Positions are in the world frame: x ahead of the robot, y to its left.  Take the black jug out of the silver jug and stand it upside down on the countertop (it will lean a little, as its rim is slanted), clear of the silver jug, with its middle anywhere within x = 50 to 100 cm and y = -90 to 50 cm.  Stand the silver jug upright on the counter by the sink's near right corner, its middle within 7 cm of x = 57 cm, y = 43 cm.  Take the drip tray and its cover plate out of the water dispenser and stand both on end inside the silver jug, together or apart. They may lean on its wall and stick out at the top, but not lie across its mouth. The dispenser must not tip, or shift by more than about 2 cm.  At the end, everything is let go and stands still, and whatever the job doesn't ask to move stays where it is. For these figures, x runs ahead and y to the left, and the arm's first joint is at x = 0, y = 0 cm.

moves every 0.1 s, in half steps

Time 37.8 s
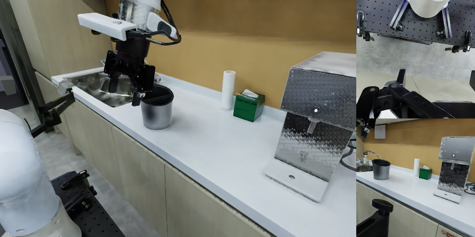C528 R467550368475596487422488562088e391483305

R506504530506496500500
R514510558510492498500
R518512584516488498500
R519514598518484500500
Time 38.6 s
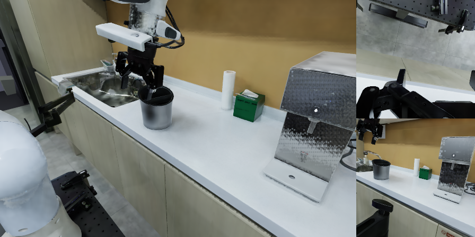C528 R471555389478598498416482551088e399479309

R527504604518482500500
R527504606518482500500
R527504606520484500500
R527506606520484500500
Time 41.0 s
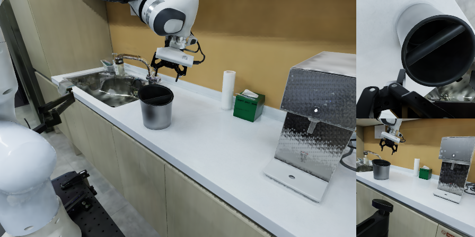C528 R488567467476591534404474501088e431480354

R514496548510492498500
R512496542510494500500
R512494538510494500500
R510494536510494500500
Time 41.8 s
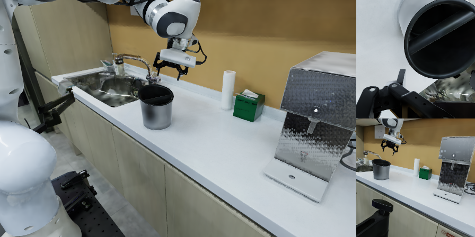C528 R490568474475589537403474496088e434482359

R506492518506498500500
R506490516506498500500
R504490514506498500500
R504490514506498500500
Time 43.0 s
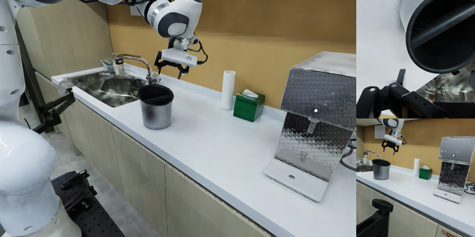C528 R491567476474588539403474495088e434482360

hold
R490506496506514496495
R482512492510528494495
R468520482514540492492
R454520470514546492495
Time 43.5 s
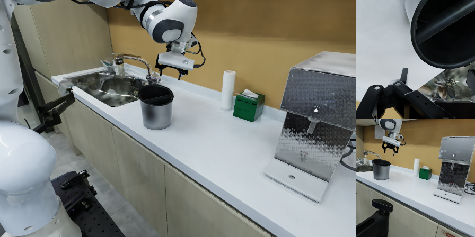C528 R492569479483586547403478505079e432481358

R446516460514548492492
R442514456516548494495
R444514454516548494492
R448516454516548494495
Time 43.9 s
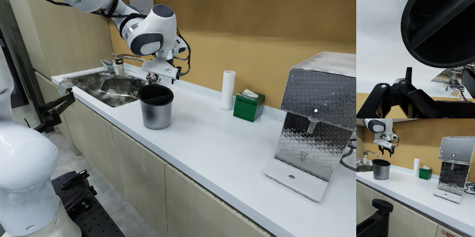C528 R487572477500582557405482526069e426478352

R450518454516548494492
R452518456518548494495
R452518458518548492492
R454518460518548492495
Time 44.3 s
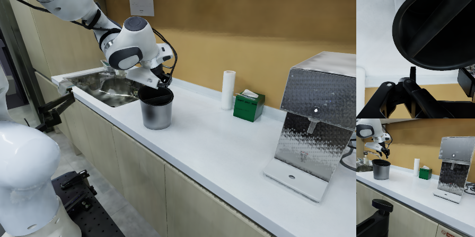C528 R482575474519576562413483547060e422477349

R454516462518548494492
R456516464518548494495
R462518466518546494492
R472522472516546492495
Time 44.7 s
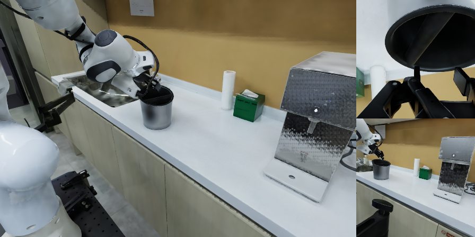C528 R475578470537568563427479565050e419478351

R482532480514546490493
R490544488514544490500
R498554498514540492495
R502554506512534494500
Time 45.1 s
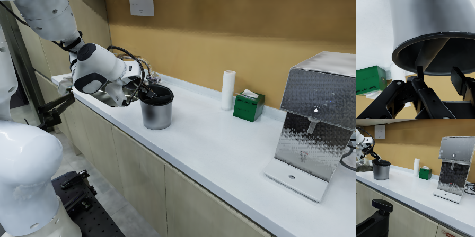C528 R473584467552563558441478577043e418480360

R508542512512528494500e412540584
R510526516514526492500e400540573
R508514518514522490500e398540563
R506502520514516490500e410534550
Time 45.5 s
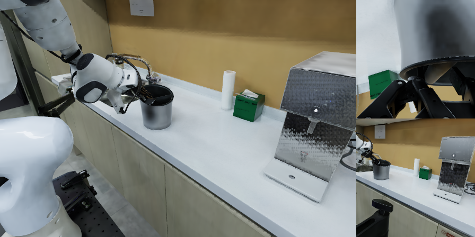C528 R474590467558561553449476583042e411484369

R502502520512510490500e428530540
R500508516508506492500
R504510512504502496500
R506514508
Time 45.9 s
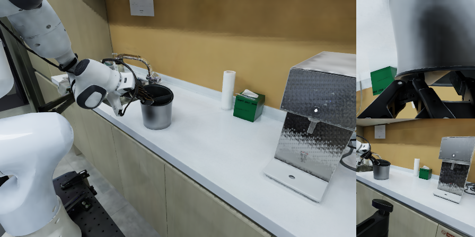C528 R474592468562558553451476584042e403488373

R504508506
R502504504e484506504
Re486504502
R496502502
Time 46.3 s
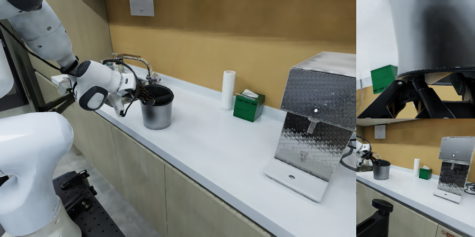C528 R476592469563557553452476584042e402489375

R492506502
R490504502
R492504500
R494502498
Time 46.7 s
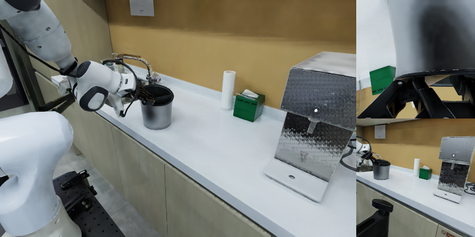C528 R475592469563557553451475584042e401489375

R496502496
R498502496
R498502496
R498502496
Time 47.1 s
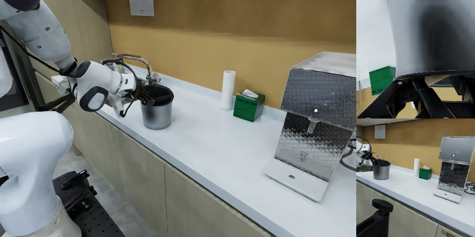C528 R475593469562557553451475584042e401489375

R498500496
hold
hold
hold
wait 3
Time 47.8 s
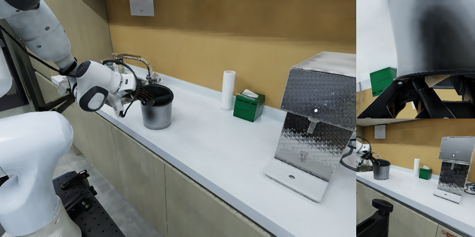C528 R475593469562558553451475584042e401489374

hold
hold
hold
hold
R500500502500500498460
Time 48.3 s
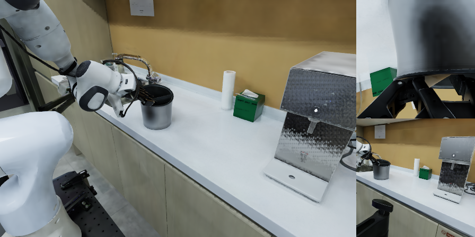C528 R475593469562558553451474584040e401488374

R500500502500500498460
R500500502500500498462
R500500502500500498472
R500500502500500498473
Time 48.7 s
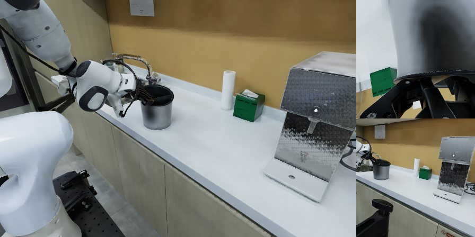C528 R474593469562558553451475584027e401488374

R500500502500500498473
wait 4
R500482502
R502464502
R504420502
R504376504
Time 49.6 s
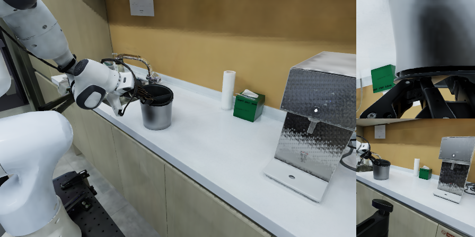C528 R474589468564557552451478585027e401487372

R504340510506500504490
R502320514506498508490e565444400
R506360512508496508490e556456420
R508356510506496506490
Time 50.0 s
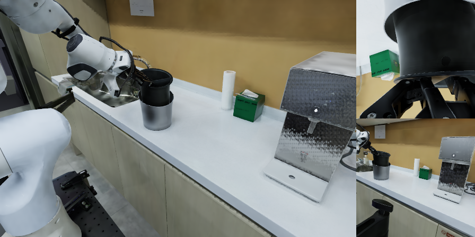C528 R474570468564557552451477584027e405482362

R506356506506498504490
R504362506
R500364510
R500392512e486494478
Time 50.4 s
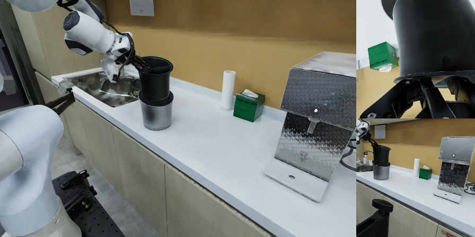C528 R474556468561559553451476584027e407479355

R502418512
R508444510506502498490
R510458506504504496490
R512464504504504496490
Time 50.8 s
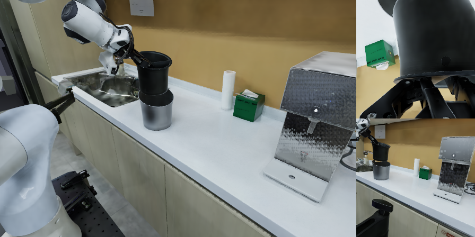C528 R473551468560559553450476583027e407478354

R512464504504504496490
R512468504504504496490
R508476504
R504486502
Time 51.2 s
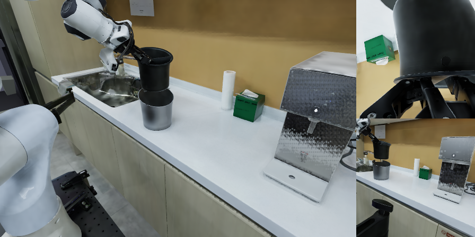C528 R474547469562557554451475583027e407479354

R502496500
R504500496
R504504496
R504504496
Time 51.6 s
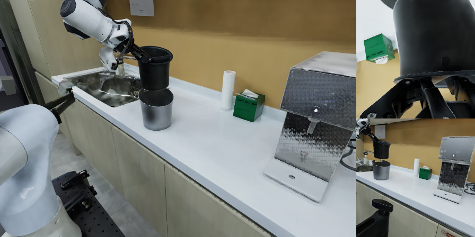C528 R474546469562557554451475583027e406479354

R504504496
R502504498
R498504498
R498504498
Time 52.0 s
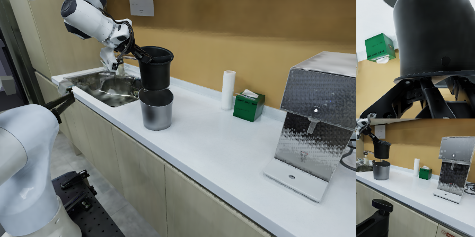C528 R475546469562557553451475584027e406479354

R496504500
R498504500
R498504498
hold
hold
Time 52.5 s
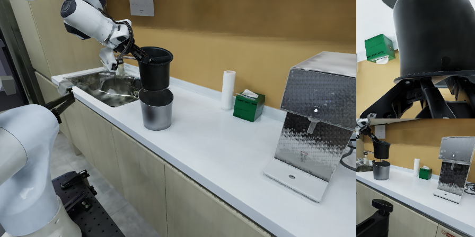C528 R474547469562557553451475584027e406479354

hold
hold
hold
hold
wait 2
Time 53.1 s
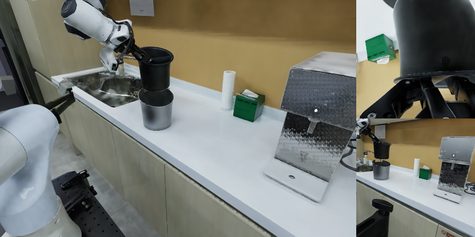C528 R475547469562557553451475584027e406479354

hold
hold
hold
hold
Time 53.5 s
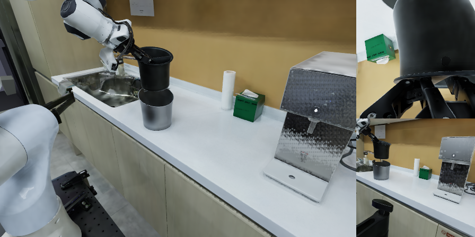C528 R474547469562557553451475584027e406479354

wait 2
R530498496514510504490
R560498490528518506490
R554498496526514504490
R562498496530514504490
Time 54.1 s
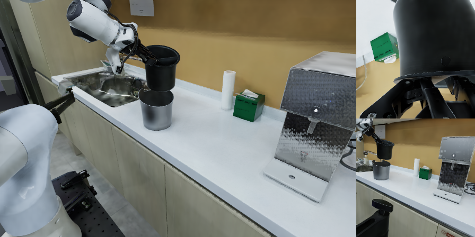C528 R482547466565555553460465585027e402479354

R566496496536516506490
R576496494544518508490
R588496486546520510490
R592500479548520512490e362582567
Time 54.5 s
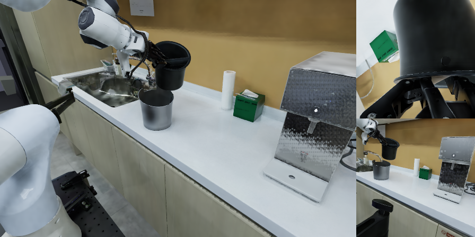C528 R493548465566549557471446579027e390484358

R590504476550518512490
R588514476550514514490
R586522474552510516490e438572572
R584532474552506518490
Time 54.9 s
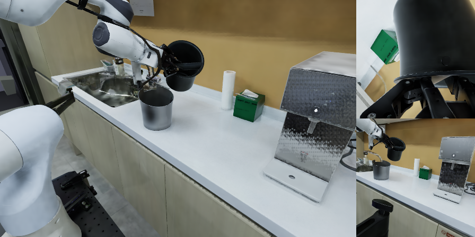C528 R506551460566541562484426566027e379492366

R582536472552504522490
R578540472550500524490
R574540470550496528490e540502536
R568540470552494530490e560486524
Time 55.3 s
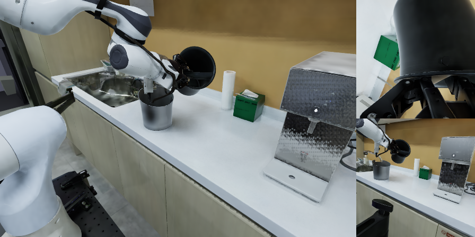C528 R517559454563535569496413549027e382494372

R562542470552492534490
R552544472550490536490
R546546474550486540490
R540546478550484542490
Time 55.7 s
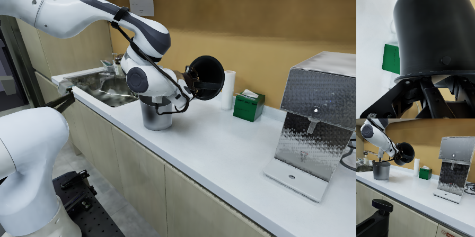C528 R524567447555531577510406531027e392491373

R534544478550482544490
R526540478548482546490
R520534480548482546490
R512528484548482546490
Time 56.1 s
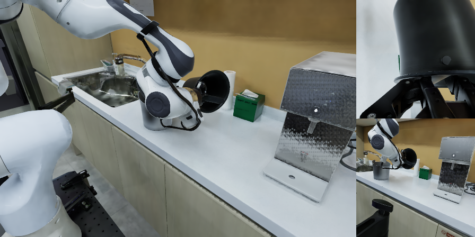C528 R529578441544531584530406518027e411484369

R504520486548482546490
R498514488548482548490
R492512488546482548490
R484518488542484550490
